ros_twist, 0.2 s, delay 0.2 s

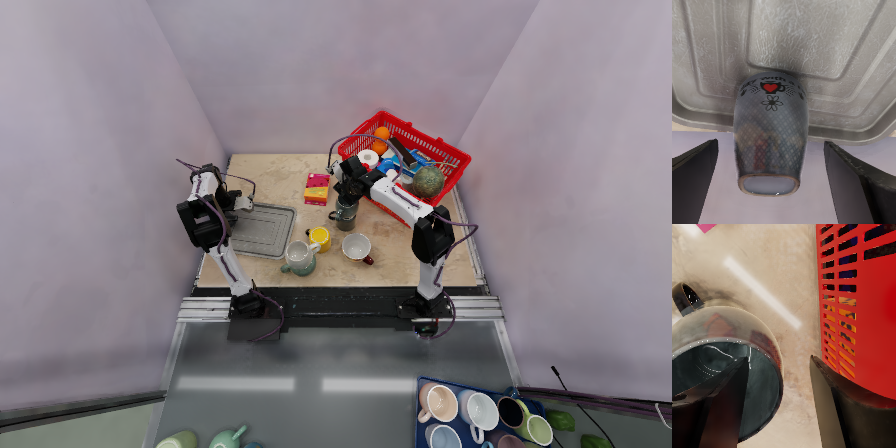R 410 -55 160, 54 19 -82, 66 -70 28, 52. L 377 487 69, 0 0 -100, -100 -5 0, 86. Camera -164 18 969, 48 0 -88, -1 -100 0

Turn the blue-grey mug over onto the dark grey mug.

right_twist: {linear: {x: -0.001, y: 0.000, z: -0.002}, angular: {x: 0.00, y: 0.00, z: 0.00}}
right_gripper: {position: 0.052}
left_twist: {linear: {x: -0.001, y: -0.001, z: -0.003}, angular: {x: 0.00, y: 0.00, z: 0.00}}
left_gripper: {position: 0.087}
